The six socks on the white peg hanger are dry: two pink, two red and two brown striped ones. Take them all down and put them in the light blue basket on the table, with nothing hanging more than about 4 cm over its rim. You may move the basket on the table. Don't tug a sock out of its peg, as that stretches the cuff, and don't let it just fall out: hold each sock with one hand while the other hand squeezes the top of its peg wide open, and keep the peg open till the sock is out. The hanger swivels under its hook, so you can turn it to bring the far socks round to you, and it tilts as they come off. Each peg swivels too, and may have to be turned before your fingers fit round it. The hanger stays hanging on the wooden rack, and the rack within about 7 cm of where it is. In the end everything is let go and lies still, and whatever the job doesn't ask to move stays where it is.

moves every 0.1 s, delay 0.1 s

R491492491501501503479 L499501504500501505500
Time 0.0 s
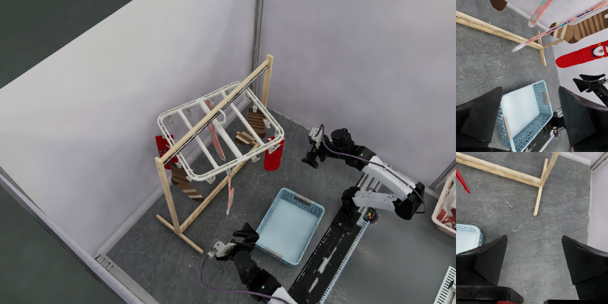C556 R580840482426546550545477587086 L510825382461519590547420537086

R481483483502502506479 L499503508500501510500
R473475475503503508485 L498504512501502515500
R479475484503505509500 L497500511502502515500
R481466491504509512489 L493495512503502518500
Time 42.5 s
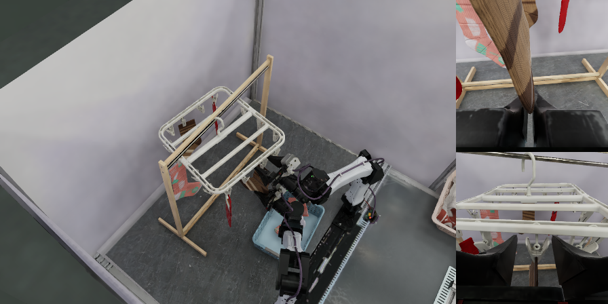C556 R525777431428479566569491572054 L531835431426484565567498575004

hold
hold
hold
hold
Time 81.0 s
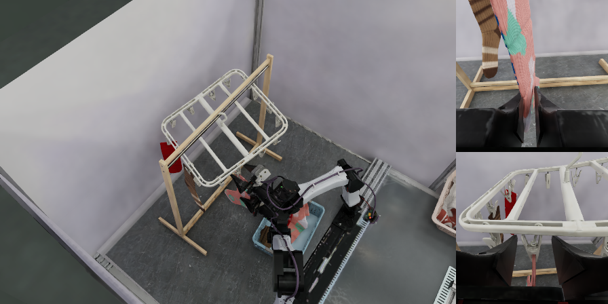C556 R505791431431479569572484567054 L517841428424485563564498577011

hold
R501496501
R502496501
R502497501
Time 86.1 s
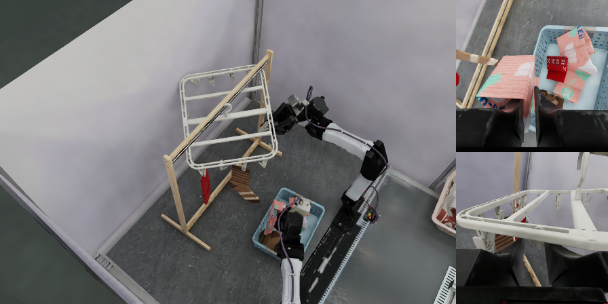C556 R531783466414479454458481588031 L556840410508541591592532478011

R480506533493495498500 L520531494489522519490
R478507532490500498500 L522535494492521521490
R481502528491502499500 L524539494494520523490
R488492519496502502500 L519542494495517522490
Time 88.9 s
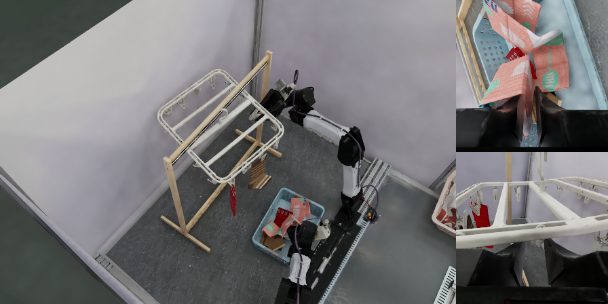C556 R523784481417477449451486586029 L572873408520564574548560435019

L496483492501499501514
L495469487502499500510
L494455483504498499500
L496444484505496495500
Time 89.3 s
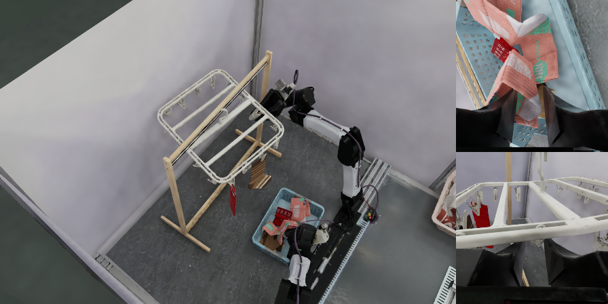C556 R523784481417477449451486586029 L571874403519568571546558432038

L497440486506493492500
L498440495508488487500
L498441501510484483500
L496450509514481482527
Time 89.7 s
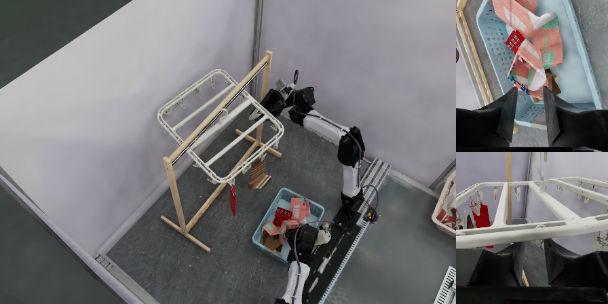C556 R523784481417477449451486586029 L570861399519564574552558437038

L494457515517479482527
L491463521520477483540
L490464526524476484522
L489467528526476484515
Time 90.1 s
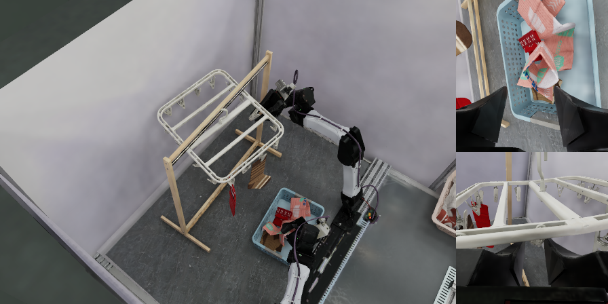C556 R522784481417477449451486586029 L567855401512556582568556452078

L488470529526475485500
L488470530527475485500
L488468531528475485500
L487467530529475484500
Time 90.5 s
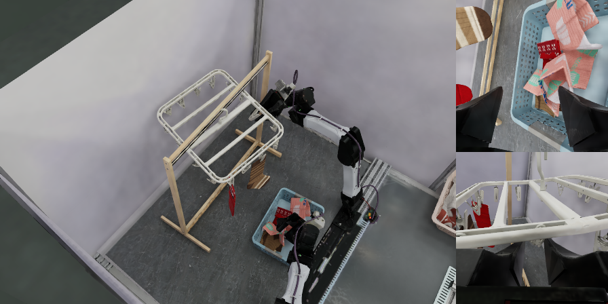C556 R522785481417477449451487586029 L563854407498541591579556477086

L487465529530475484500
L487464528530475484500
L487464527530475484500
L486464525530475484500
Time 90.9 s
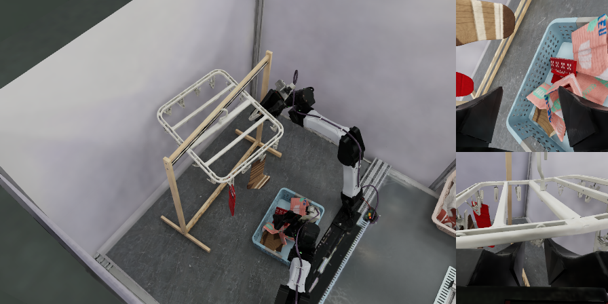C556 R522785481417477449451487586029 L560853414480525595585552504086

L486464525531475484500
L486461525532475483500
L487458526533475483500
L487454526534475483500
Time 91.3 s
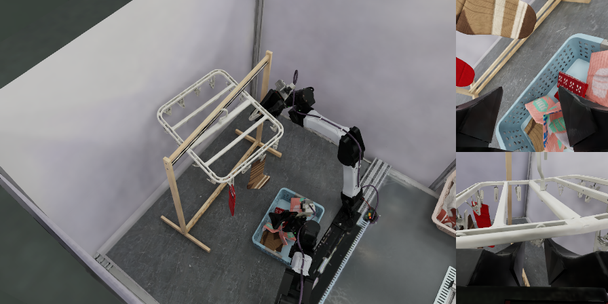C556 R522785481417477449451487586029 L555854419461511592584545530086

L487453526534475483500
L490457518528481485500
L490461515526482486500
L490464513525484487500
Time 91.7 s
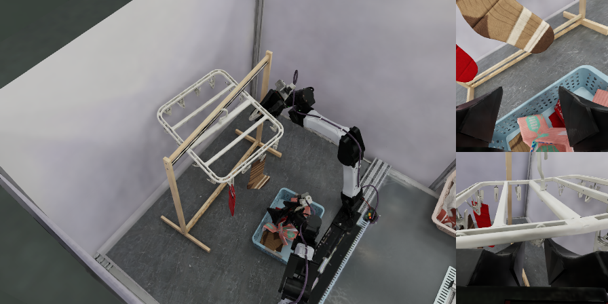C556 R522785481417477449451486586029 L553850425445497583579530553086

L491467515524484488500
L493472511519488490500
L493472509518490490500
L492471508517490491500
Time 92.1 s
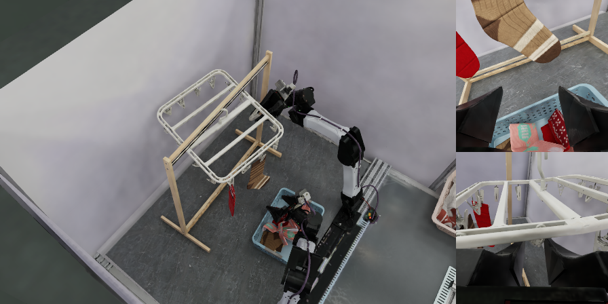C556 R522785481417478449451486586029 L551848427435491576573519565086

L492472511518489491500
L491476512517489491500
L491477511516489492500
L493477508514492493500
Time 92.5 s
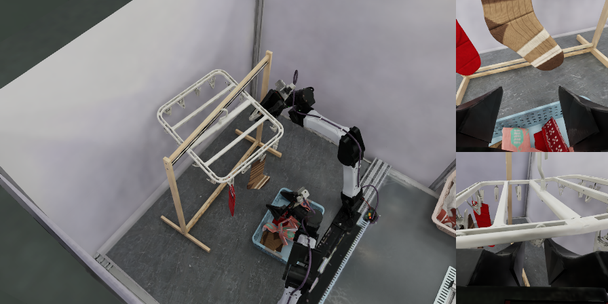C556 R522785481417478449451486586029 L550847429429487569568510573086

L494477505512495494500
L496478503509497496500
L496479504508498496500
L497479504507498497500
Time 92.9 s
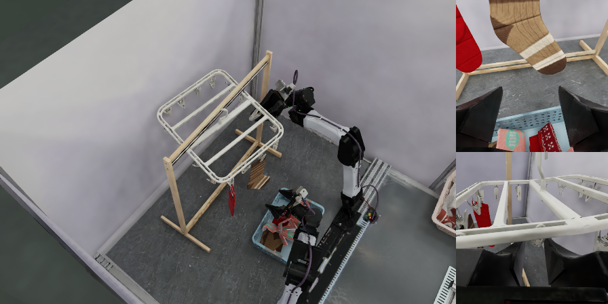C556 R522785481417478449451486586029 L549846430425486565565505576086

L497479504507498497500
L497481503506499497500
L498486501505499498500
L499491500503500499500
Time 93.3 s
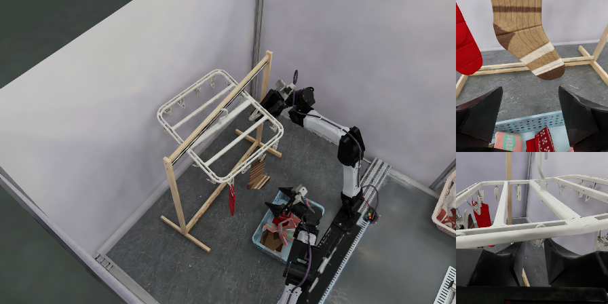C556 R522785481417478449451486586029 L548843431424485563564501577086

L500491500503500499500
L500493500
L500494499
L500495499
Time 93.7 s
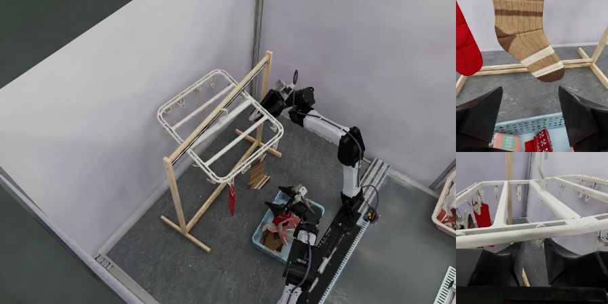C556 R522785481417478449451486586029 L548842431424484563564499577086

L500497499
hold
L501502500
L501502500
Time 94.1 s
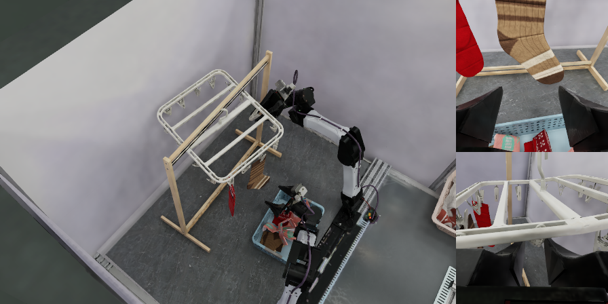C556 R522785481417478449451486586029 L548841431424483562564497577086

L501502500
L501502500
L500502500
L500502500
L500502500
L500502500
L500502500
L501502500
L494501497499508500500
L488500493499516500500
L482500489499523500500
L482498491500528499500
L487502497499531499500
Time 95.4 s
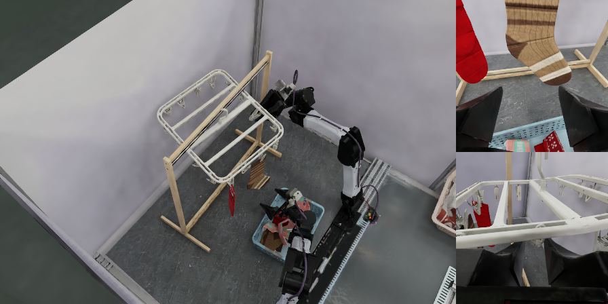C556 R522785481417478449451486586029 L542838426430483570571498570086

L492509501497533500500
L494513503496535500500
L495513503496535500500
L496512507496536499500
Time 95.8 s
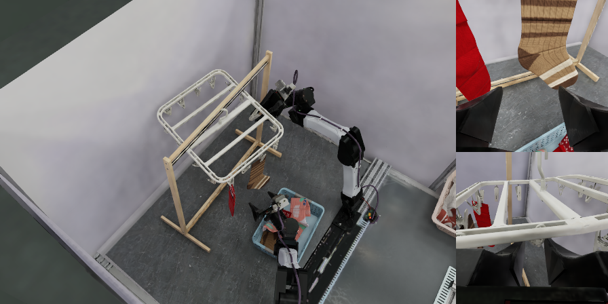C556 R522785481417478449451486586029 L532836424449481584586498552086

L497511511497537498500
L502513524496534498500
L505514534496530498500
L512512545497523498500
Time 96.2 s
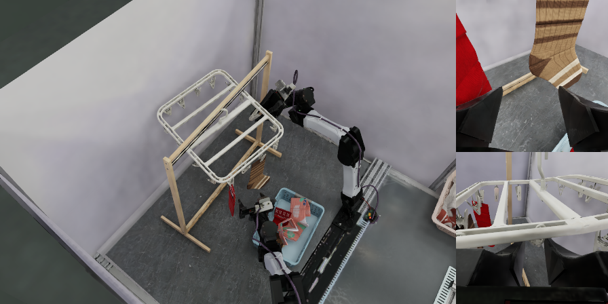C556 R522785481417478449451486586029 L523836426471482594596498529086

L512510550498517497500
L510508547498510497500
L506507543498506497500
L504507530498504497500
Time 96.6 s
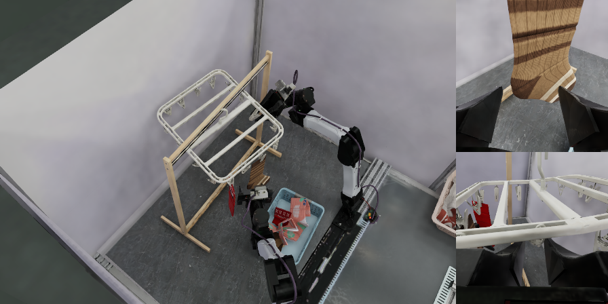C556 R522785481417478449451486586029 L524838440485483597599499515086

L507509522498503497500
L511510518498502497500
L516509512498502498482
L518509505498502498482
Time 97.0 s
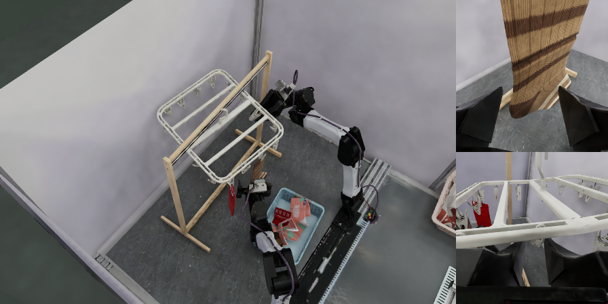C556 R522785481417478449451486586029 L524837447487483598599498513083

L513509501498501498488
L509509496498499498484
L507509493498498498484
L509509491498499498488
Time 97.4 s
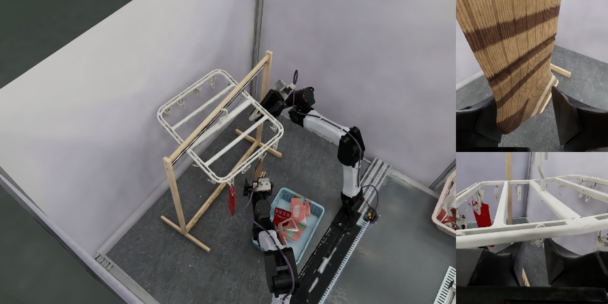C556 R523785481417478449451486586029 L528838448489483598599498510059

L508505490499499498482
L506500489500499498483
L504499489501499498472
L503500489500499498483
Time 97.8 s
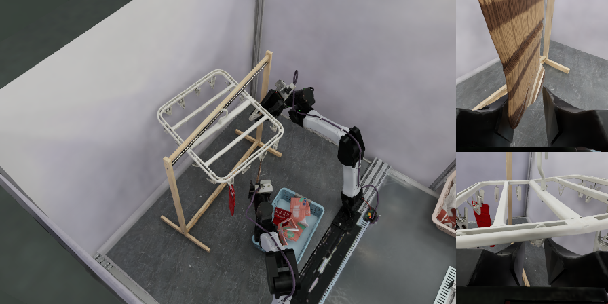C556 R523785481417478449451486586029 L530839446489485598599498511034

L503501491500499498475
L503501492501499498486
L503501494501499498485
L503502495
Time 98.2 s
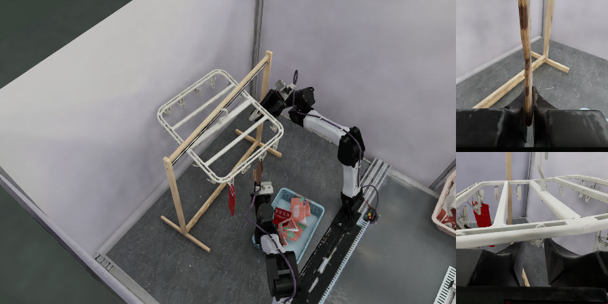C556 R523785481417478449451486586029 L530839444489485598599498511004

L503500496
L504499496
L503499496
L503498497
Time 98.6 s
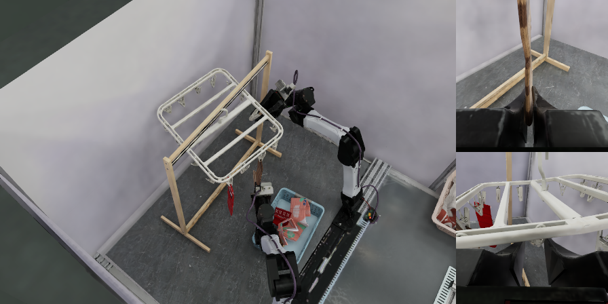C556 R523785481417478449451486586029 L531840443489486598599498511004

L501495498
L500493499
L500494500
L500495500
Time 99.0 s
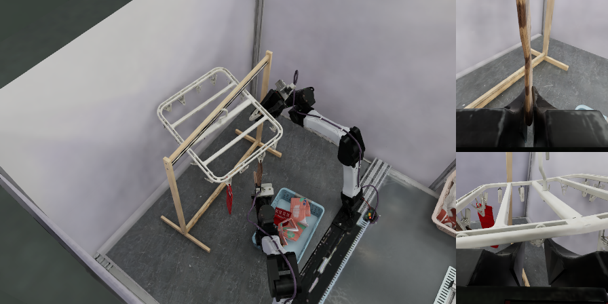C556 R523785481417478449451486586029 L531840443488486598599496512004

L500498500
hold
R502500502500500500514
R504501503500500500505 L500500501
